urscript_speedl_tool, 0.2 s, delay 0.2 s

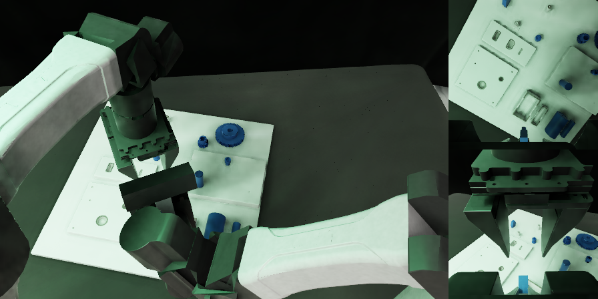R -102 603 358, -35 31 88, 93 -1 37, 10. L -112 557 394, -5 98 17, 93 -2 37, 41. Camera 717, 0 78 63, 100 0 0

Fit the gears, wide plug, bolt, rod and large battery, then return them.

speedl(in_tool([0.000, 0.000, 0.000, 0.00, 0.00, 0.00]), a=5) # right
rq_move(255) # right
speedl(in_tool([0.000, 0.000, 0.000, 0.00, 0.00, 0.00]), a=5) # left
rq_move(112) # left
